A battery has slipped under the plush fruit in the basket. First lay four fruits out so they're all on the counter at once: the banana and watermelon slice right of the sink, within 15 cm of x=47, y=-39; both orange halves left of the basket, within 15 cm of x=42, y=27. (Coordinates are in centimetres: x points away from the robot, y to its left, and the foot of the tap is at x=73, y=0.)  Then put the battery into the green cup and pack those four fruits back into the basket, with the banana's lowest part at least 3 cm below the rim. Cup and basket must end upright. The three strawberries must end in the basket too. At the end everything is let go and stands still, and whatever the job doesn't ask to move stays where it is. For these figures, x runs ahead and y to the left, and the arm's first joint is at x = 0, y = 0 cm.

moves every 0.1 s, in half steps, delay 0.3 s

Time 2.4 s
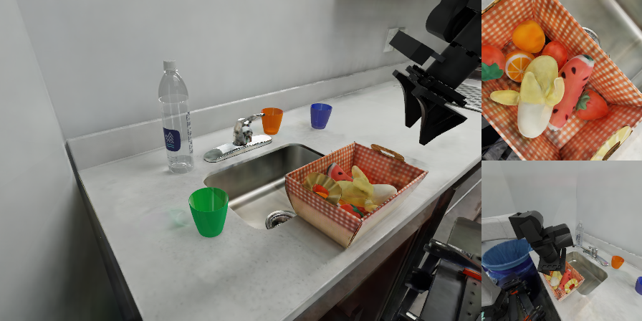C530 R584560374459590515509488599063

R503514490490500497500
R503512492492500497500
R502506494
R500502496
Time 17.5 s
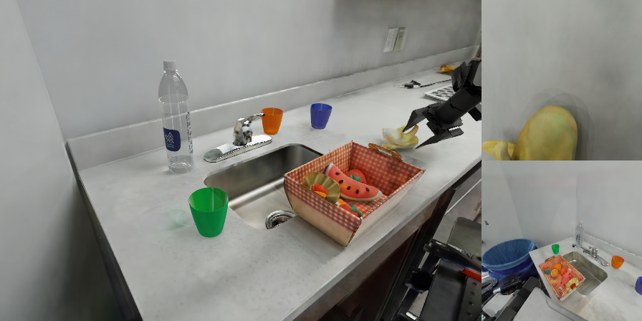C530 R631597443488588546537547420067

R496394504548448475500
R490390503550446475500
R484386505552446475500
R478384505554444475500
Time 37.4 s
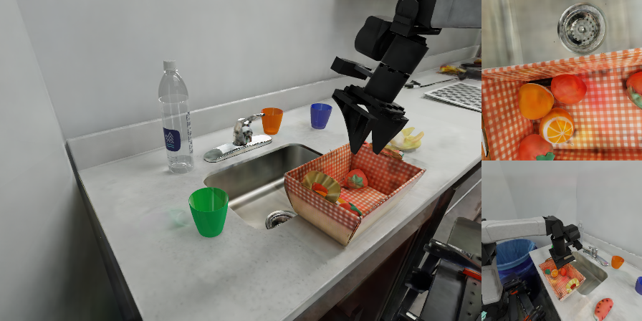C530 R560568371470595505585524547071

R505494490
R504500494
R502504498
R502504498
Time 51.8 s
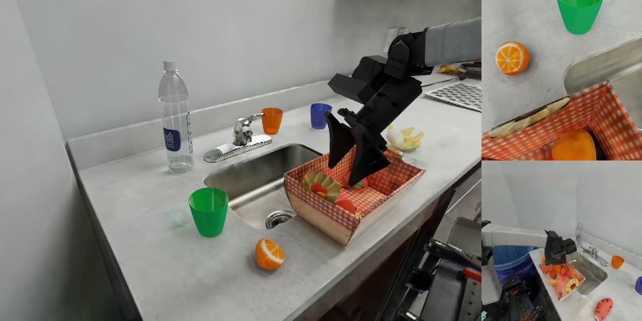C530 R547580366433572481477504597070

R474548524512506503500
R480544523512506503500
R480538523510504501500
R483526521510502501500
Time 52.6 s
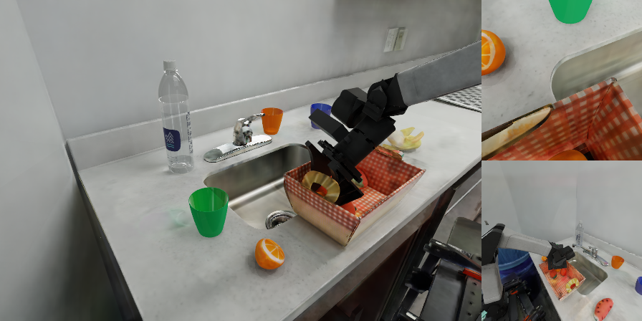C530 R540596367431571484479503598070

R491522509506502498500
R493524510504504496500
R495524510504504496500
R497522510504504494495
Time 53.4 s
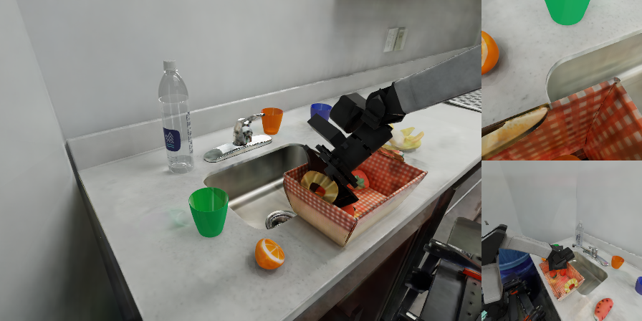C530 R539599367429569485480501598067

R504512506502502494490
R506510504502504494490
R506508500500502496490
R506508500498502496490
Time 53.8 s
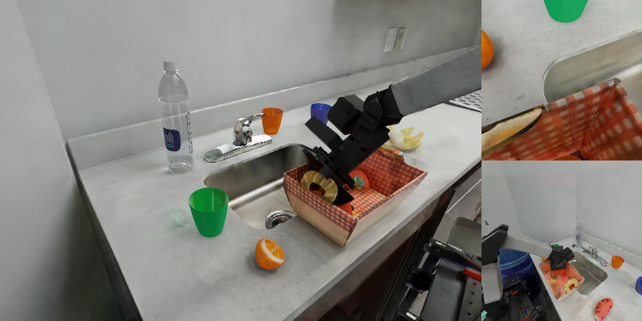C530 R538600368430570486479499598052

R506508498498502496495
R506508500498502496490
R506508500500502496495
R506508500500502496495
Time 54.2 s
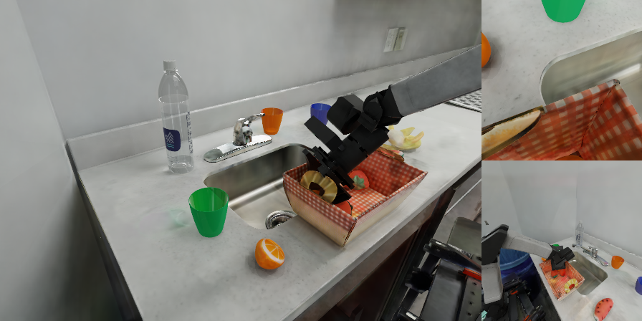C530 R538600369430570486480498598042

R506508500500500496495
R506508500500500496505
R506508500
R506508500
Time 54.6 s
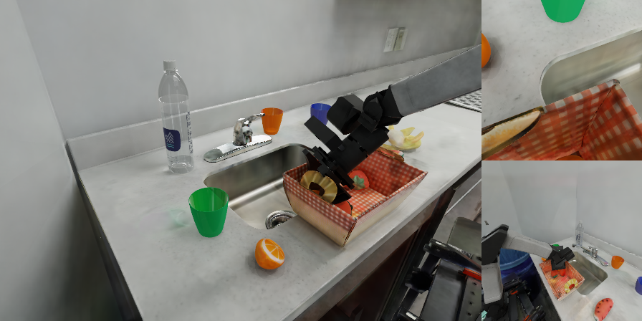C530 R538600369430570487480499598042

R506508500
R506508500
R506508500
R506508500
R506508500
R506508500
R506508500
R506508500
R506508500
R510460501
R512410501500500500500
R512368501
R504330498502498506500
R498352498505496510500
R499346490505496512500
R503348478501494508500
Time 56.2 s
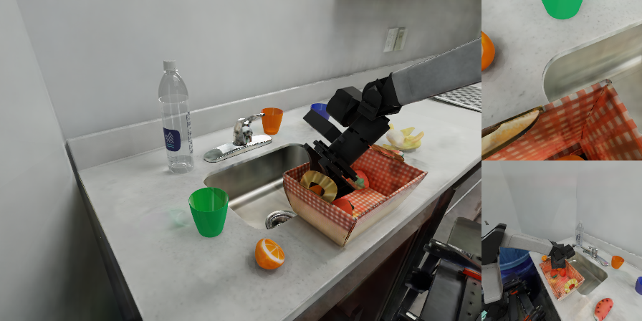C530 R539595369434574486481502598042

R498332472499494508500
R494360476501494510500
R492366463499494510500
R472388430493494508500
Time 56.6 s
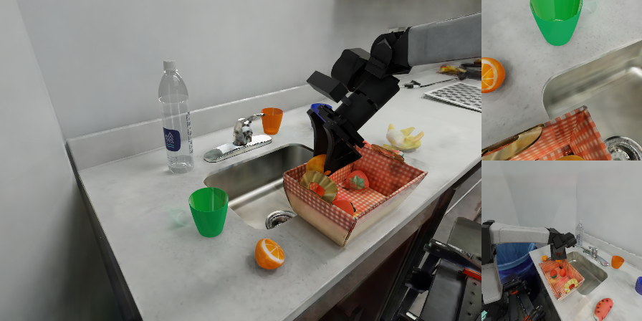C530 R539579371434574487481501598042

R446382408493494508500
R428406401495496510500
R432428401495498510500
R441442414497502512500
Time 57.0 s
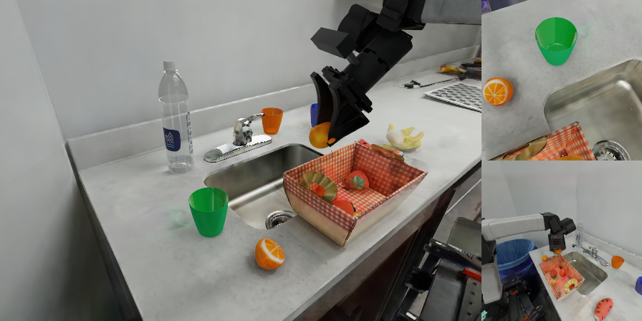C530 R538561370434574489481498598042

R461444447501504514500
R457448449503504516500
R449452445505504516500
R440452434505502518500
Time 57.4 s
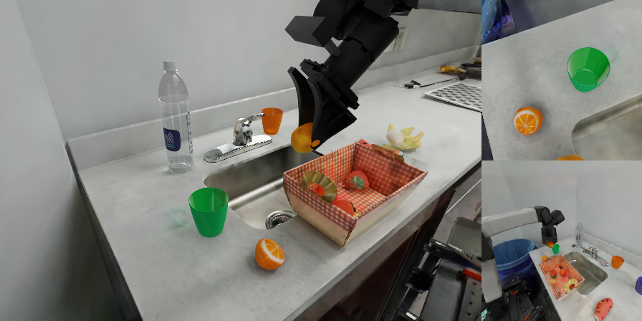C530 R526555355437576483477502597042

R449448445505500518500
R451456449505500520500
R451468453503502520500
R444480442503502520500
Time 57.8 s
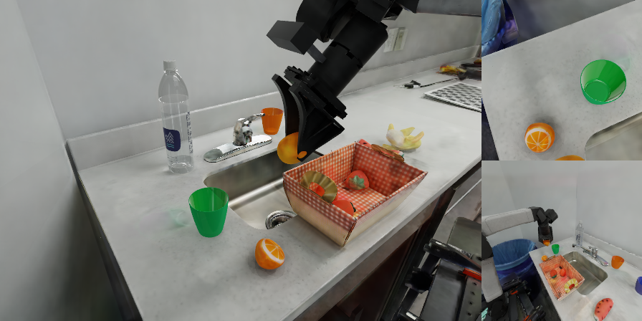C530 R520557348438577485478502598042

R440494438503498520500
R441502444503498522500
R445506456502500524500
R448508465502500524500
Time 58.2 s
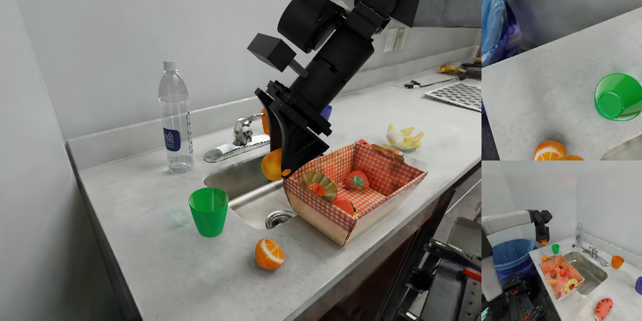C530 R512561339439578485479502598042

R448508469504500526500
R446512470504498526500
R455490479502496526500
R453494481500496526500
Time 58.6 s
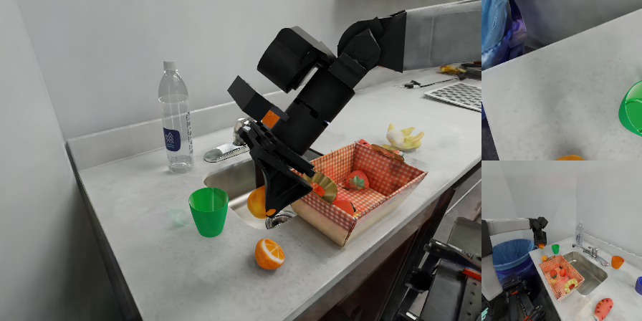C530 R507573332441579486479502598042

R449504479500496524500
R448530471499496520500
R458518471497494516500
R458524475497494516500
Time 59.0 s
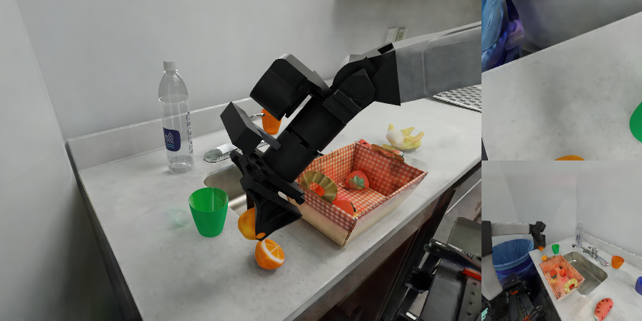C530 R503581329438577488480499598042

R457518481499496520500
R455522481499494520500
R457522477497494518500
R463500482497494518500
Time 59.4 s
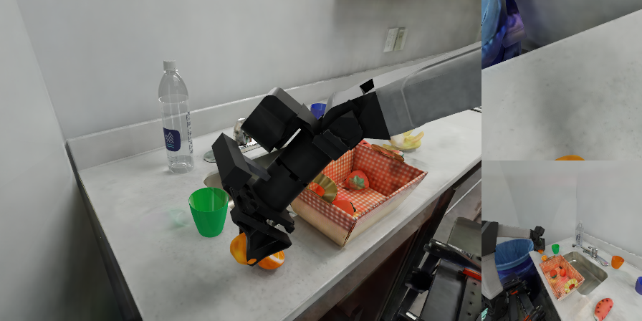C530 R501590326438578488480499598042

R465490488497494518500
R467484490497494518500
R469490490497494518500
R475494488495492514500
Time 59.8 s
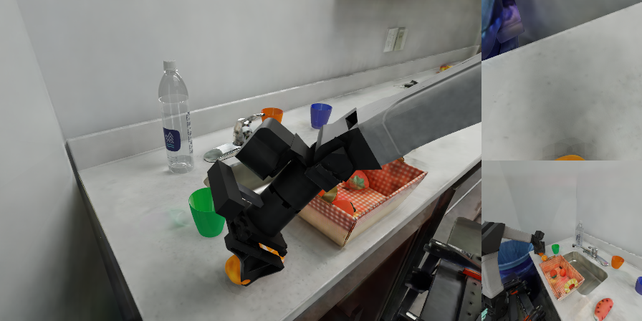C530 R499599324438578489480498598042

R479494487495492512500
R477488486495492514500
R477490486495492514500
R475494484495492514500
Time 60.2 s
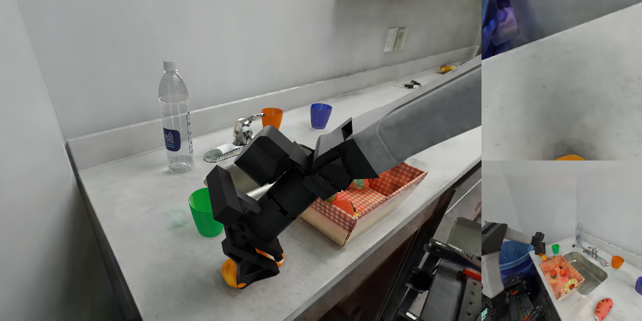C530 R497602325436576490481497598042

R475494486495492512500
R477494486495490512523
R477494486495490512523
R481492485495490510514
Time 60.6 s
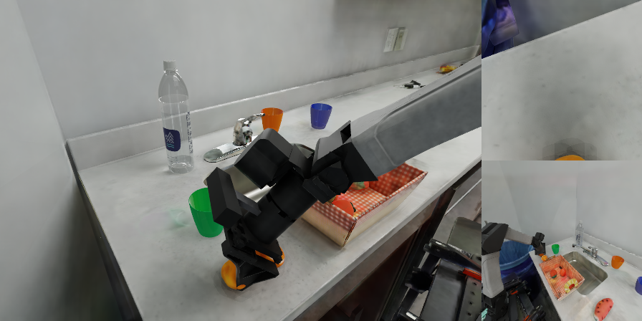C530 R497603325436576490482497598042

R485480483495490510500
R483474485497490512500
R483474485497492512500
R487476489497492510500
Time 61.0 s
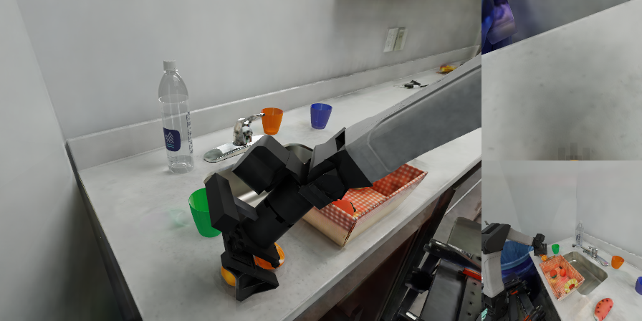C530 R496605325436576490482498598064

R491480491497494508500
R494482496500496506500
R496484500
R498486502
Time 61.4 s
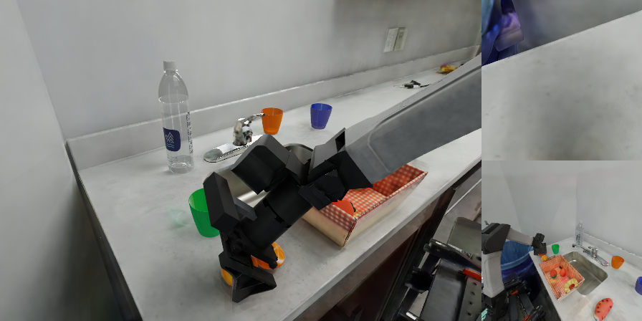C530 R495604323434574487479499598064

R498488504
R500492504
hold
hold
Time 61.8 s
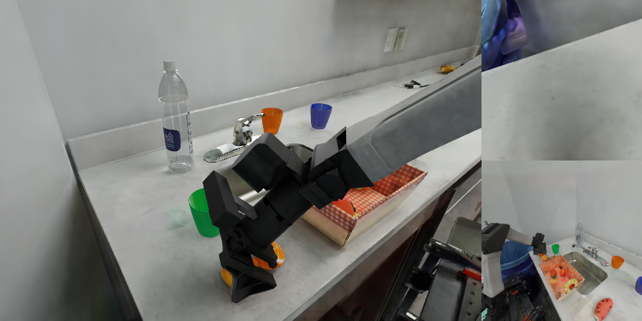C530 R494603323433572485477499597064

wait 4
R508456503
R512412503
R516398507494514500495
R511400515490526501495
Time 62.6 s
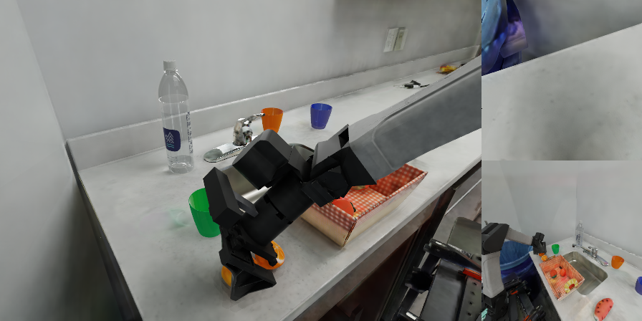C530 R494602323432572486477498597064

R519432519482540497490
R531464522477548488490
R533476524475554484490
R531470524475556486490
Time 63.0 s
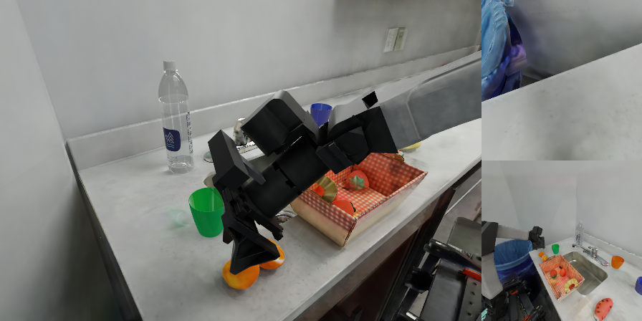C530 R494586323428568488482498598056

R524458526475558490490
R522448527476558494490
R522446527476558496494
R524450528476558494493
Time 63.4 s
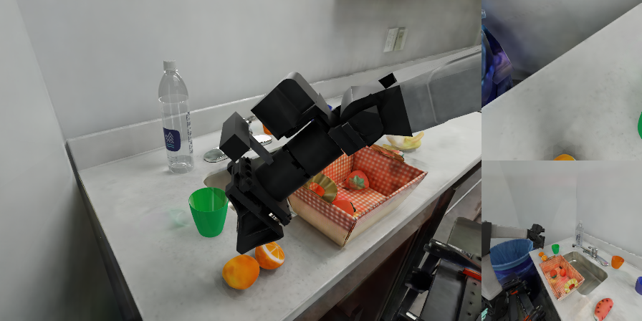C530 R498582326430571498505508600034

R526454528476558494500
R528456528474558494500
R530460528474558494500
R532462530474558492500
